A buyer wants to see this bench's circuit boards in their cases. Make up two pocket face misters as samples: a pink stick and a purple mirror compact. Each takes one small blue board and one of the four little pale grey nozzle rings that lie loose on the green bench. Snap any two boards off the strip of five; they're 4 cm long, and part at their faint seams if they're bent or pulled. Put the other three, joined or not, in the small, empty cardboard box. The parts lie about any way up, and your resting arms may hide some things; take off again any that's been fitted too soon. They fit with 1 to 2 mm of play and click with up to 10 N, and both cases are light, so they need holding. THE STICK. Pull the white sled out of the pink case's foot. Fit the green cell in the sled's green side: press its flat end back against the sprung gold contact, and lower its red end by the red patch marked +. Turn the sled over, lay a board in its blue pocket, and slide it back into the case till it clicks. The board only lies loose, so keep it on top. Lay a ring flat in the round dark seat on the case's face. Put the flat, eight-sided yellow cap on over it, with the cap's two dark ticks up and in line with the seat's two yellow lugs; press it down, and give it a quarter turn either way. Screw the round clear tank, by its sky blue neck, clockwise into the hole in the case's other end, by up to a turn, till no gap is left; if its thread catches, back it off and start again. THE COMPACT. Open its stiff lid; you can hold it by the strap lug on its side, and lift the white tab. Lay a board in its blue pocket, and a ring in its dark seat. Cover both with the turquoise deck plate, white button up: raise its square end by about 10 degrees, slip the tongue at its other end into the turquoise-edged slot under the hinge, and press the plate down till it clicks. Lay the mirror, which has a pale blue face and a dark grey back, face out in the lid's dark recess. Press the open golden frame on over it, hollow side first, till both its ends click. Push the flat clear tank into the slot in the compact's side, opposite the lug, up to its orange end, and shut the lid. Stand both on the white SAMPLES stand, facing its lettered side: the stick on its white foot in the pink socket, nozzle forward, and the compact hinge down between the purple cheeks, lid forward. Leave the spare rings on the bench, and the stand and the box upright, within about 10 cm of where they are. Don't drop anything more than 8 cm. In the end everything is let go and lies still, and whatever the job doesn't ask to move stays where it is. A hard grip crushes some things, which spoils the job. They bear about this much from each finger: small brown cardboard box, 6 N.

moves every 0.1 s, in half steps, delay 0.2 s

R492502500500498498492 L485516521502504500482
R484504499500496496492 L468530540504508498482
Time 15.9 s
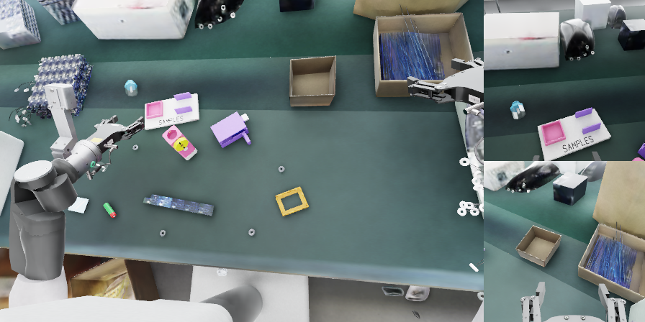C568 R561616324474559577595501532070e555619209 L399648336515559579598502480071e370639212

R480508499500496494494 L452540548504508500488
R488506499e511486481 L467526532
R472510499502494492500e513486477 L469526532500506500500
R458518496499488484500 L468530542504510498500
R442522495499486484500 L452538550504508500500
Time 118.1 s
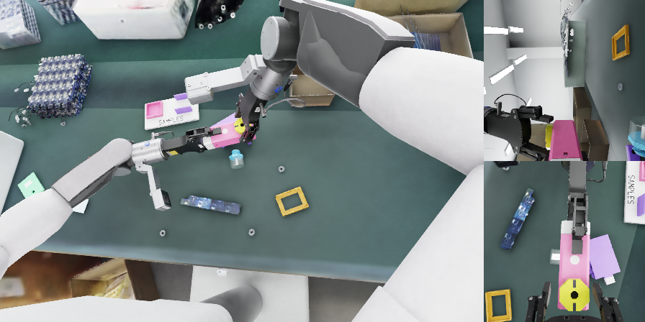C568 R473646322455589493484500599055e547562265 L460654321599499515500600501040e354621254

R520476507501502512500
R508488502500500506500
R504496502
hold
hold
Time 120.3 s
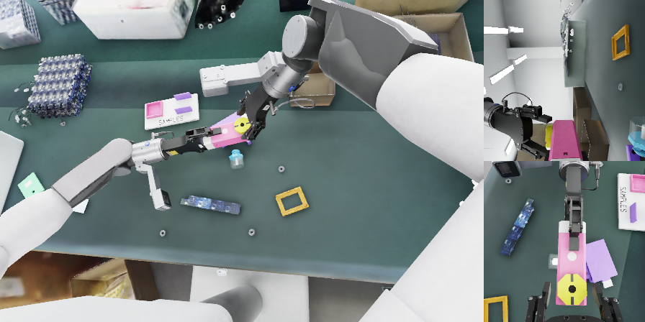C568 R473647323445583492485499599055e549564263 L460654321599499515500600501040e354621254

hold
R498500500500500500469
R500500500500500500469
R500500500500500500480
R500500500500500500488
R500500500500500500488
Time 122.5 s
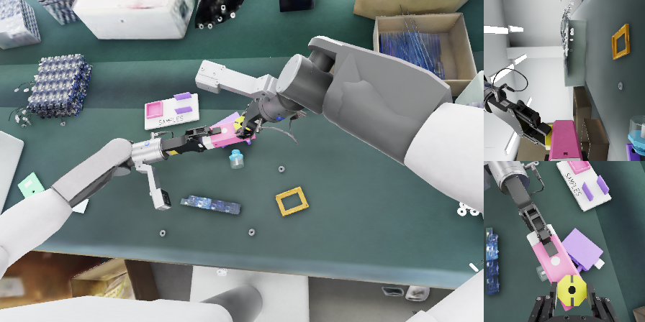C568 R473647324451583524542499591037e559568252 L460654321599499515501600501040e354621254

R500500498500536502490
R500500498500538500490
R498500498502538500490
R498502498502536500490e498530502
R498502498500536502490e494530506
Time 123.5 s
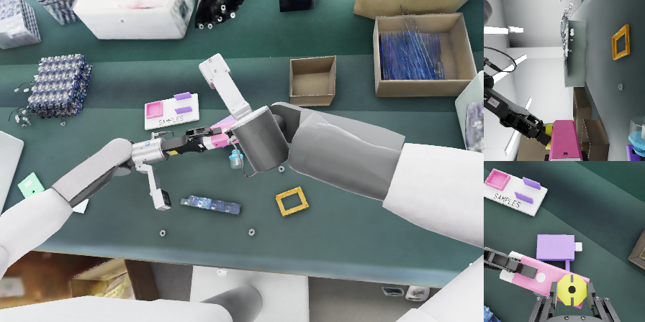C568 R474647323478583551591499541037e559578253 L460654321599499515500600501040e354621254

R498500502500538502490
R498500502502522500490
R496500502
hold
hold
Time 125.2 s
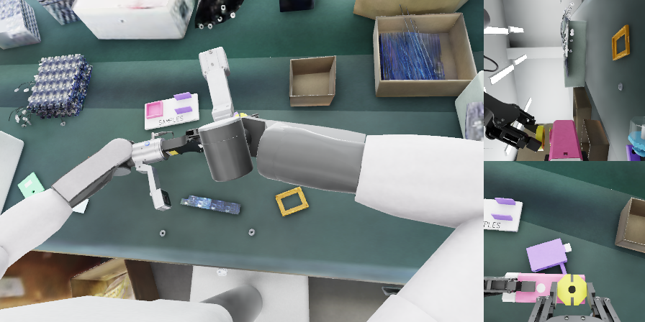C568 R473642324492582556599499515037e553576259 L460654321599499515501600501040e354621254

R502488502
R500494500
hold
hold
hold
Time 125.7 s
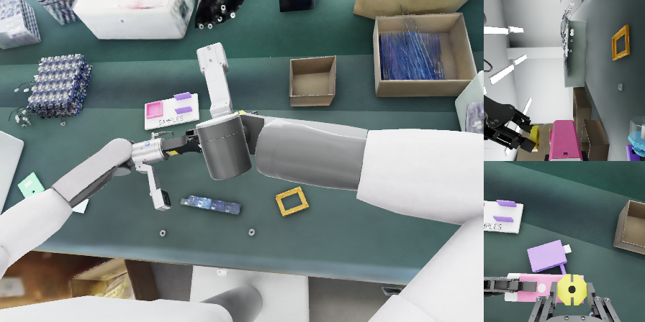C568 R473640324493582557599499515037e553573259 L460654321599499515500600501040e354621254

R510502496500504500490
R518504495500508500490
R538506490500518502490
R553510483502528502490
R565520479502532502490
R565528479502530502490
R545524484500520502490e513494483
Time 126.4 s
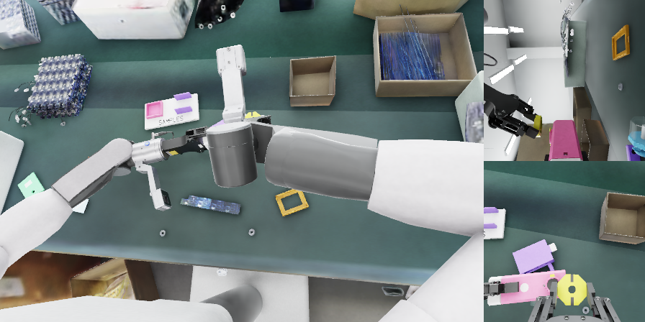C568 R483642322502581559600500496037e556574256 L460654321599499515500600501040e354621254

R535536486498516502490e508496492
R540546490500516500490
R538550490498514500490
R531558488496512500490
R530564493498512498490
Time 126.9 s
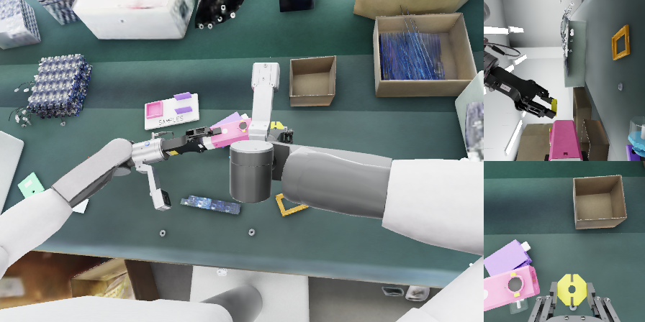C568 R493649319509581558598502482037e559576253 L460654321599499515500600501040e354621254

R529576489496512498490
R517552489496506500490e494504506
R520550491498506500490e494502506
R524556497500510498490
R528566493498510498490
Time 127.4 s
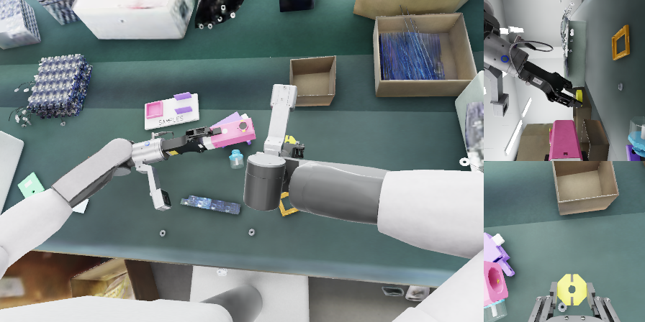C568 R499664317514582556596502473037e559580252 L460654321599499515500600501040e354621254

R516548491496506500490
R514538493
R512536495498504500490
R514536495
R508530496500504498490
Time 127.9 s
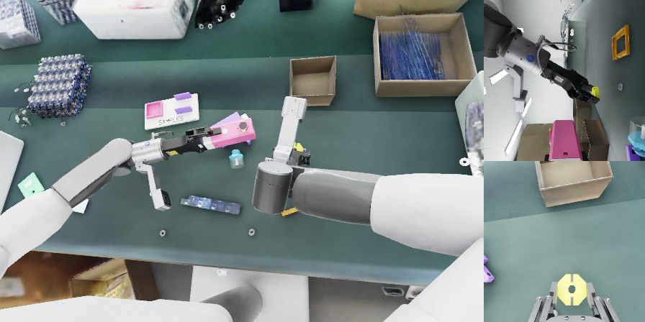C568 R503675316517582554595501468037e557583253 L460654321599499515500600501040e354621254

R508524498
R504518496
R504514498e494494510
R502514500e493492512
R504512504
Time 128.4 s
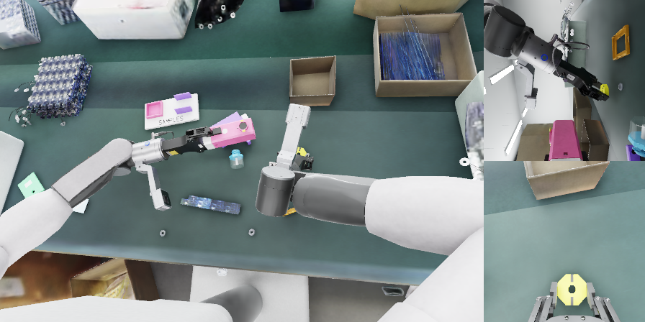C568 R505681315519582553594501466037e556586254 L460654321599499515500600501040e354621254

R504512504
R504512500
R502510498
R502508500
R500504500
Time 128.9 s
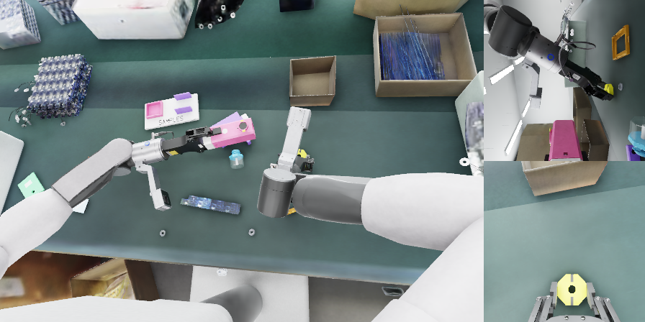C568 R505684315519582554594501466037e555585256 L460654321599499515500600501040e354621254

Re496494506
hold
hold
hold
hold
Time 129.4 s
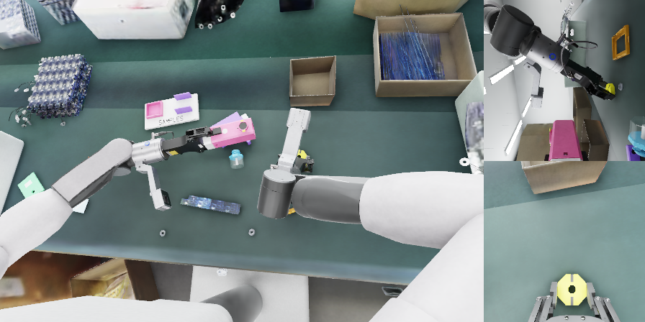C568 R505684315519582554594500466037e555585256 L460654321599499515500600501040e354621254

R502500500500502500515
R502500500500502500515
R502500502500500500512
R502500500
R500500500
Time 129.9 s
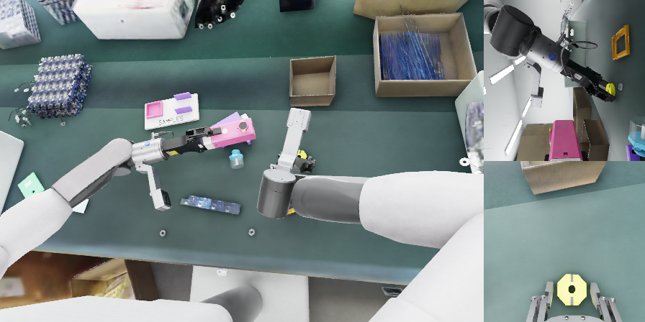C568 R505684315519582554594501465050e555585256 L460654321599499515500600501040e354621254

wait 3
R500498498
R498490494
R493480488
R489474483496496500500
R485470481492492502500
R483472485488484503500
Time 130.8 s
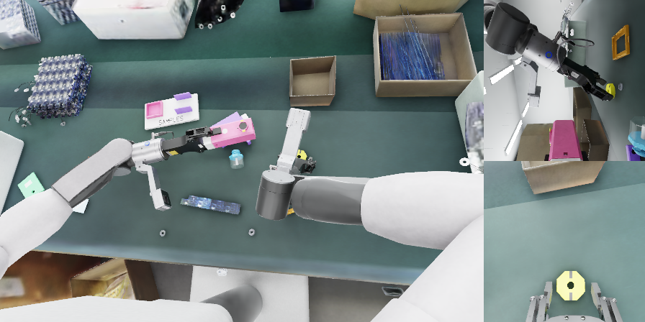C568 R505682313519583553594500466051e555583256 L460654321599499515500600501040e354621254

R481478489486478503500e510464496
R480484493482474503500e506466498
R482486497480472501500
R484486499480474501500
R484488501480474501500
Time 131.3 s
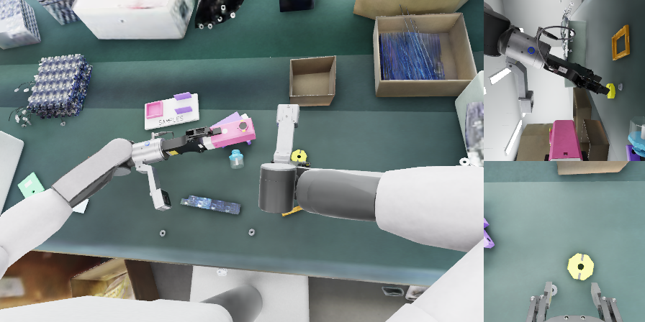C568 R500678308509590542599498484051e558577254 L460654321599499515500600501040e354621254

R490492504490484500500
R490492504492486500500e502506496
R486494497486482501500e502510498
R488496499486484503500
R494500498494492502500
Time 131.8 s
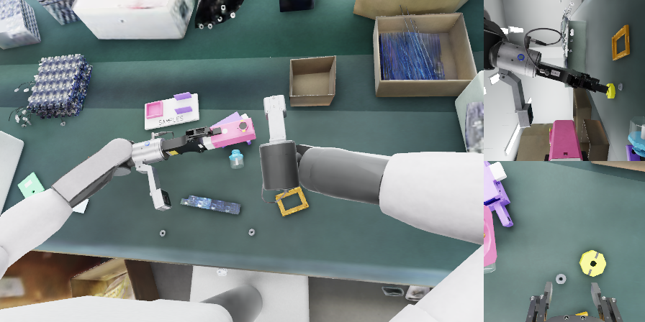C568 R496675307501596528600497505051e557574255 L460654321599499515500600501040e354621254

R494498500494492500500
R490496496490486500500
R490494500490486500500
R492496502494492500500e498510502
R494496502496494500500e500514498
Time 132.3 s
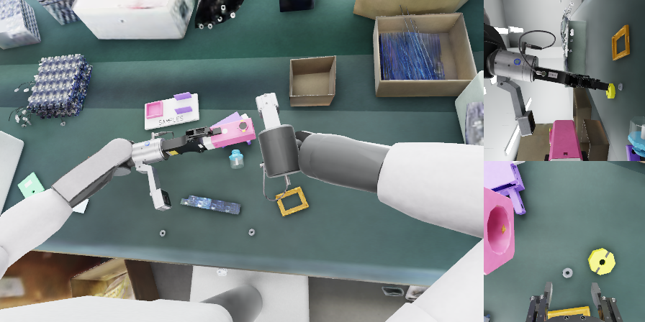C568 R494675306498598520599499515051e557574255 L460654321599499515500600501040e354621254

R496502498
hold
hold
hold
hold
